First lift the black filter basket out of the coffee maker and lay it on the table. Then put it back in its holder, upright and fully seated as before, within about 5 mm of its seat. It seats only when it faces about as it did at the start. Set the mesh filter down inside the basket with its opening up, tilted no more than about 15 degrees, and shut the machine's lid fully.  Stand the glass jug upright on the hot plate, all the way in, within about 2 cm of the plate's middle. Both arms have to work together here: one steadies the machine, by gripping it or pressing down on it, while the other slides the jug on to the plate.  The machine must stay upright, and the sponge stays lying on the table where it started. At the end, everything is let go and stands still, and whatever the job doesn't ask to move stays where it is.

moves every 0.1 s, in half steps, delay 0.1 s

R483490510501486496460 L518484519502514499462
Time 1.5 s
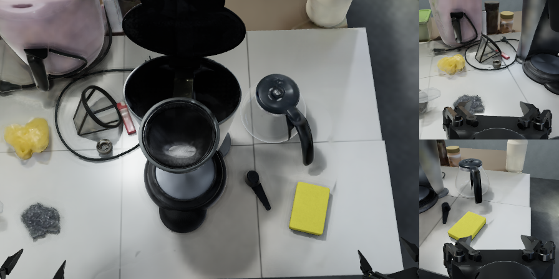C570 R581781295479559578596498527090e601714147 L419779291522557579597497475090e418738147

R464482520501472494460 L536468538506528500462
R472486520501478494470 L525472533506522501472
R472484520501478494468 L523472531504520499468e423482536
R462478521502472492477 L534464537504528499476e400474551
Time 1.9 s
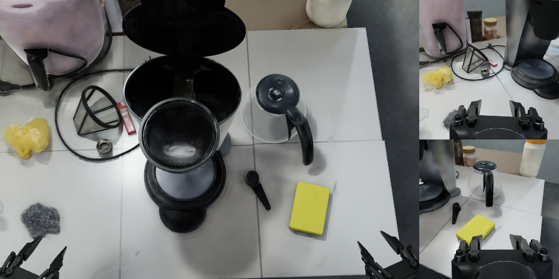C570 R576778297470560574591496541048e606714151 L425774296534554577592497461049e409739152

R470480521502476492485 L525474531503522503484
R468478521501476494500e552486546 L525470533506520501500
R462474521503472495500e557482554 L536462538506526500500e420476564
R465476518504474493500 L530464536506524501500e418464564
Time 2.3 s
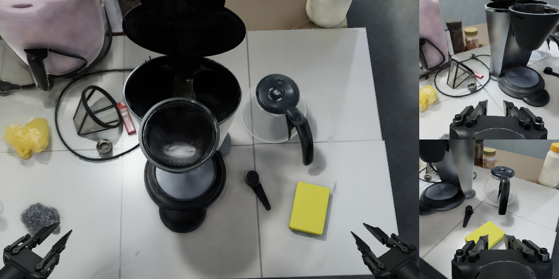C570 R568773301458560568581491558030e617712160 L433766304549551570582499443030e392734164

R465478516502478492500 L527468534503522505500
R461474517501476494500 L533460539503524505500
R458470520501474494500 L533456541503524505500
R462472521502476492500 L531458539503522505500e431438586
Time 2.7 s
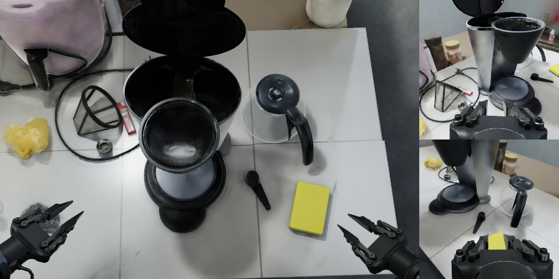C570 R562769303451561562572488569030e624710169 L439759310558551563573502432030e378728177

R460468521504476493500 L533456541502520507500e430420590
R458468518503474495500e542476570 L533458541502520509500
R474480514501484496500e529476549 L518474527501512504500
R475484510501484494500 L518474527499510506500
